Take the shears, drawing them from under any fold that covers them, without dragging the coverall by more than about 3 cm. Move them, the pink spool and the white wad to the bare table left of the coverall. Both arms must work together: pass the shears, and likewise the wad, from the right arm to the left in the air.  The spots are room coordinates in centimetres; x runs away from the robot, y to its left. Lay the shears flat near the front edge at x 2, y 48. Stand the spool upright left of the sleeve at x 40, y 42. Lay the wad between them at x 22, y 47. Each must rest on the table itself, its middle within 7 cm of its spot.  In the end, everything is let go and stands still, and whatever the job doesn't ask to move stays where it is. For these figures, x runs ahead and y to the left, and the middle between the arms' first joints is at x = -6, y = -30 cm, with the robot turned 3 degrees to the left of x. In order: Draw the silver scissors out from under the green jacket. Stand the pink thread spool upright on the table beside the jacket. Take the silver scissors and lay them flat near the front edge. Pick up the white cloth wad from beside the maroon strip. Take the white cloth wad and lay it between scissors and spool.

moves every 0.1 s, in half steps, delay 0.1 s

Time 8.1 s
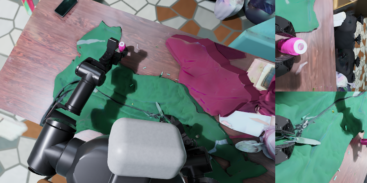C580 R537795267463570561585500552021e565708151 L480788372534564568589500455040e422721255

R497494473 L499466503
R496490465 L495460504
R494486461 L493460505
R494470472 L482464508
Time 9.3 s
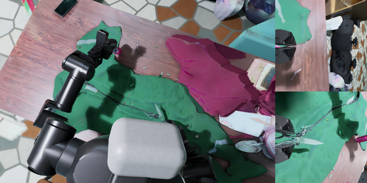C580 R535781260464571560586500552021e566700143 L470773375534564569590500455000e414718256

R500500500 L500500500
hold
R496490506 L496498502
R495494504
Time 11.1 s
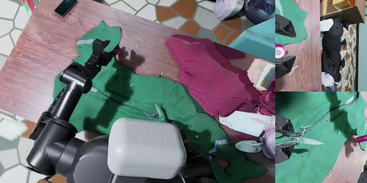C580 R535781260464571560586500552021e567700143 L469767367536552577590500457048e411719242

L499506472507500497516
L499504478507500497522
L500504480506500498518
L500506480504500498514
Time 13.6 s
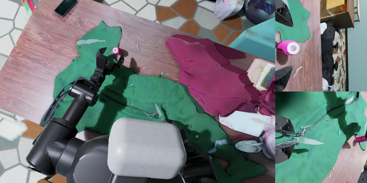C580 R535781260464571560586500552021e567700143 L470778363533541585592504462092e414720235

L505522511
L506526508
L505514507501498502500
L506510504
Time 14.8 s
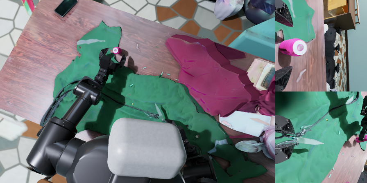C580 R535781260464571560586500552021e567700143 L471787367531541586593506464092e417721242

L504498500
hold
hold
hold
L500498500500500500460
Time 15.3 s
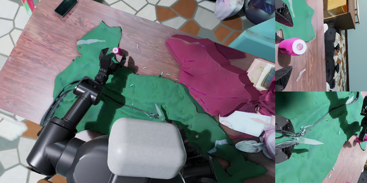C580 R535781260464571560586500552021e567700143 L472787367531540586593506464092e417721242

L500498500500500500460
L500500500500500500460
L498502501500500500460
L498502501500500500460
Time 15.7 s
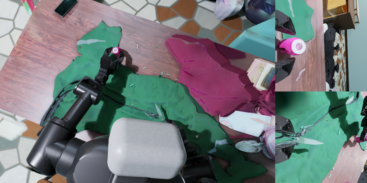C580 R535781260464571560586500552021e567700143 L472786367531540586593506464051e417721242

L500500500500500500460
L500500500500500500460
L500500500500500500460
L500500500500500500460
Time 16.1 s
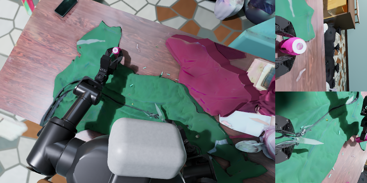C580 R535781260464571560586500552021e567700143 L472787367531540586593506464040e417721242

L500494500
L500490500
L498480501
L494472502
L492464506496500500490
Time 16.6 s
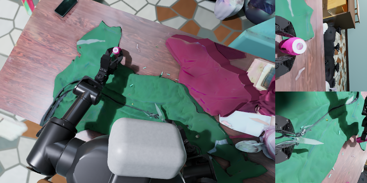C580 R535781260464571560586500552021e567700143 L473784366531541586593506463040e416721241

L487462506492498501490
L477458512486498504490
L471460513480498504490
L463454520478496505490
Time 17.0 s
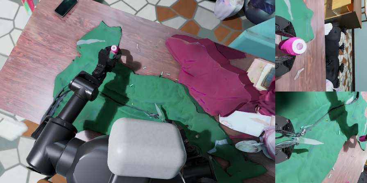C580 R535781260464571560586500552021e567700143 L470779366530550581593504463040e412719242

L464452522478496505490
L466454523480496504490
L468458522480498504490
L476468519486498502490
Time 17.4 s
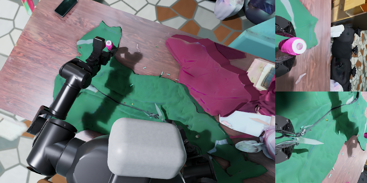C580 R535781260464571560586500552021e567700143 L463773368526565571593501465040e409717250

L482472519493498503490
L492488508
L496490506
L497496503
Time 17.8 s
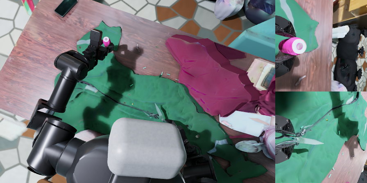C580 R535781260464571560586500552021e567700143 L460770370525570567594500465040e409716255

L498496501
hold
hold
hold
hold
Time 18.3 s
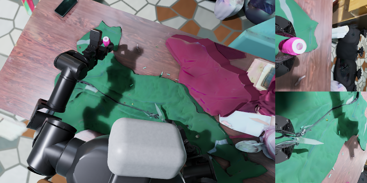C580 R535781260464571560586500552021e567700143 L460769371525570567594500465040e409716256

L489502509500496500490e501500502
L458506533500490500490e500498511
L414510563503480501490e501494523
L371510586504472505490e502490534
L341514592502466506490e501484543
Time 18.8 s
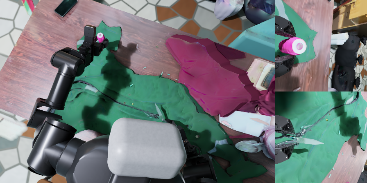C580 R535781260464571560586500552021e567700143 L449771379518569570597501474040e409715259

L323512589501462502490e502480549
L311512577502460499490e500478550
L313512561502460499490e502476549
L326518540499462498490e501476548
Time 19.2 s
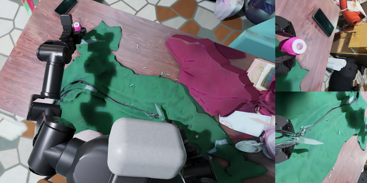C580 R535781260464571560586500552021e567700143 L413774395498568573600503500040e409711268

L352518525498466496490e501476543
L380518510498472494490e500478535
L416516503498480494490e500482526
L452510499498488496490e500490515
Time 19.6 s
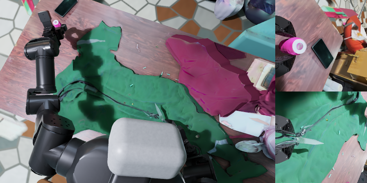C580 R535781260464571560586500552021e567700143 L385777400484569570598501522040e409707275

L483504501e500496504
hold
hold
hold
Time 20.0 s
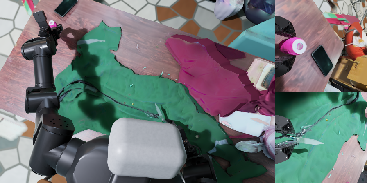C580 R535781260464571560586500552021e567700143 L381778399482570569597500526040e409706277

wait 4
R496496506500496500490 L498508501
R492494512500494500490 L498516501
R482484525502488499490 L496530500
R474478535503482501490 L494540501
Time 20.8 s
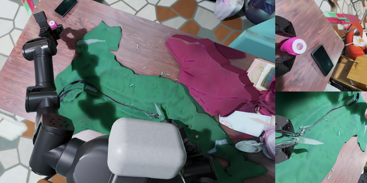C580 R534780261462572558584501554021e568702145 L381780400482569570597499525040e410705278

R471472545503480501490 L496542500
R472472547502478499490 L499538498
R469468550502478499490 L501526497
R469468550502478499490 L503518497
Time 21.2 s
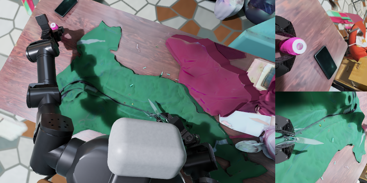C580 R529776269453572552575501566021e573707155 L380787400482569570597500526040e412703282

R469468550504476500490 L502510499500500500514
R471472549504478500490 L502506499500500500512
R475476548502478499490 L504496494500500500529
R470472548502478499490 L505486487500500500523
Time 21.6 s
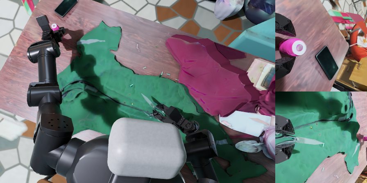C580 R523770277445571544564501577021e578712168 L380788400482569570597499526050e412703282

R471470549502478499490 L506464473500500500520
R471474545503480501490 L507450465501500502511
R480482535502488499490 L504458474501500502505
R484486524500490500490 L506468478
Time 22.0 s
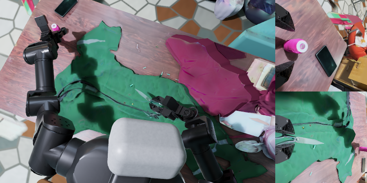C580 R518766286440571537552500585021e581714182 L381781396482570570597500526073e409708273

R483488521501490502490 L506470478
R487488521503492501490 L504470479
R486490513501494502490 L501476482
R488492512500494500490 L500482485
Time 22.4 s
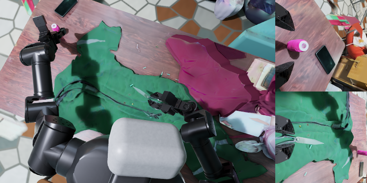C580 R516764289438571533547500588021e582715188 L383775392482570569597500525074e407710268

R489494509 L499488487
R491494508 L500490489
R492496506501498502490 L502492490
R492496506 L501492491
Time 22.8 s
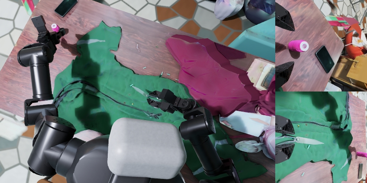C580 R515763291437571532545500589021e582715191 L383772390482570570597500525074e406711265

R492496508500496500490 L500492489
R492494506 L500492489
R494496507 L501494491
R494498502 L500498496
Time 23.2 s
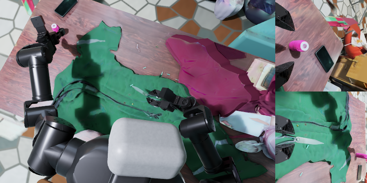C580 R514762292437571531543499590021e582715193 L383770389482569570597500525074e406711264

R494498502
R494498501 L498502496
R494498501 L498502496
L498502496
hold
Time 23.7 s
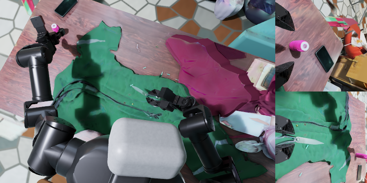C580 R514762292436571530543500590021e582715194 L383770388482570570597500526074e406711264

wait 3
L503500503502502499500e500500500
L515496509504506500500e500500500
L529490516506512499500e502502499
L550484524508518499500e504502500
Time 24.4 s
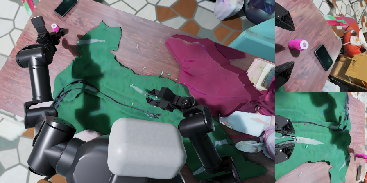C580 R513762292436571531543500590021e582715194 L385769389484568571597499523074e406712263

L565476531511524500500e504502500
L584470534513530499500e506504499
L601466533515536500500e506504498
L618462527517542499500e507506495
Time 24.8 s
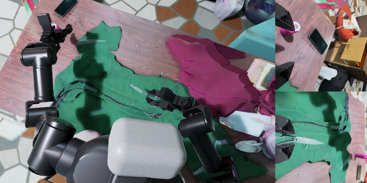C580 R513762292436571531543500590021e582715194 L399764395498562578600497505074e407712263

L635462516516548497500e508506494
L648462504514552498500e508506494
L659462490515556500500e509506496
L669464473515560500500e508506494
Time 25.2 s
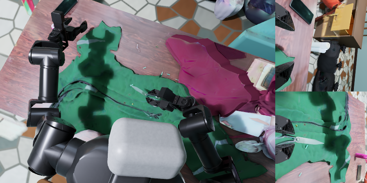C580 R513762292436571531543500590021e582715194 L427755398528552581595497469074e409713262

L674470449512564502500e510508493
L674472429511566504500e510508493
L670476409509568505500e510506493
L661486389507570506500e509506492
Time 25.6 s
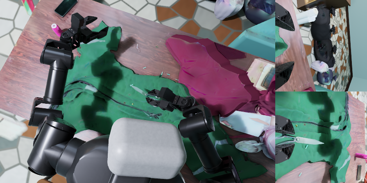C580 R513762292436571531543500590021e582715194 L462748387561547564571502430074e410715261

L646492374506570508500e509506492
L629500360502570510500e509506492
L610504350501570513500e510506493
L588510349502568514500e509506492
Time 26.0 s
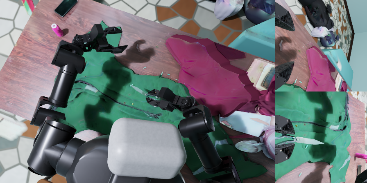C580 R513762292436571531543500590021e582715194 L490747360582550527527508404074e412716260

L567512352500564515500e508506492
L547516356498560516500e508506492
L530516363498556516500e508506492
L516518376499550518500e507506491
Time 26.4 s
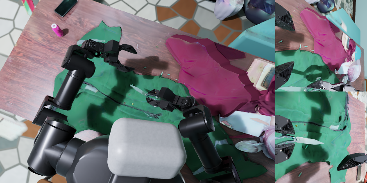C580 R513762292436571531543500590021e582715194 L502749330580559490482508402074e414717259

L504516392501546517500e506504493
L496514406500540515500e505504496
L491512423497532514500e505502496
L489510439498526512500e506502498
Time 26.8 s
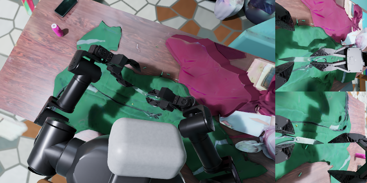C580 R513762292436571531543500590021e582715194 L502752309566568467452503412074e415718257

L492506460499520509500e504502498
L494504476500512504500e502500499
L499502492e500500500
L498502496
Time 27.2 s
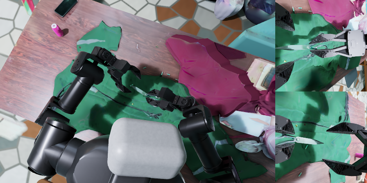C580 R513762292436571531543500590021e582715194 L500753302558570459442500418074e416718257

L498502496
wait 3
L503504497
L507508495
L511516491500496500484e476488506
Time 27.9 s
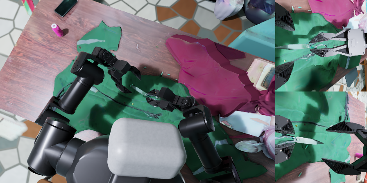C580 R513762292436571531543500590021e582715194 L500754301558570459442500419074e415718257

L517522488500494500484e468486507
L514526481499496503475
L518524481497498499482
L514516487499498498489e485492504
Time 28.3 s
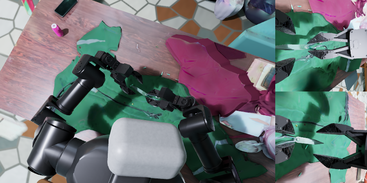C580 R513762292436571531543500590021e582715194 L504757299559570461445500417054e412717257

L511514491500498500490e479488511
L505514491501500502493
L509512492500498500495
L507508495
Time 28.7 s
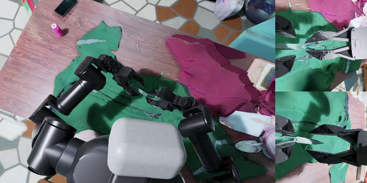C580 R513762292436571531543500590021e582715194 L506760297560570461446500416042e410716258

L507508495e491494510
L509510496e493492514
L505510496
L505508496
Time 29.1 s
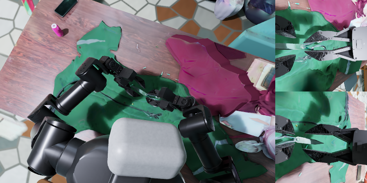C580 R513762292436571531543500590021e582715194 L508762296561570462446500416041e409715258

L504506498
L503504501500500500460
L503502501500500500460
L501500502500500500469
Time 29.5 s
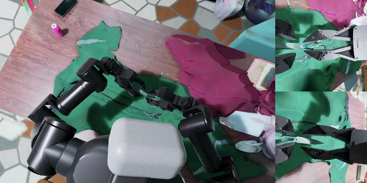C580 R513762292436571531543500590021e582715194 L508763296560570461446500416024e409715258

L501500502500500500485
L501500502500500500485
L501500502500500500485
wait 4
R500500500501498502520
R500500500501498502520
R502502499498500501518
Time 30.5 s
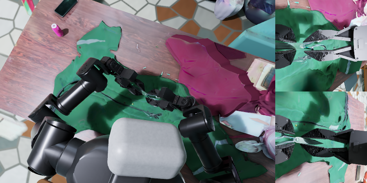C580 R513761292436570531542499591027e582715194 L508763296560570461446500416016e409715258

R506504499497502499508
R503502501
hold
hold
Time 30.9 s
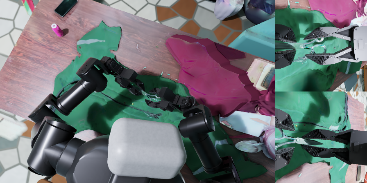C580 R513762292436571530542500591040e582715193 L508763296560570461446500416016e409715258

hold
R517482493500500500527
R533466486500500500527
R548454479502500499540
R551452476500500500534
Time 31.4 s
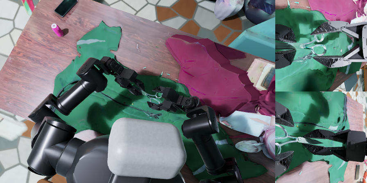C580 R517757290435570530542500591064e584714192 L508763296560570461446500416016e409715258

R530472485499500498524
R511492495499502498512
R500500496
hold
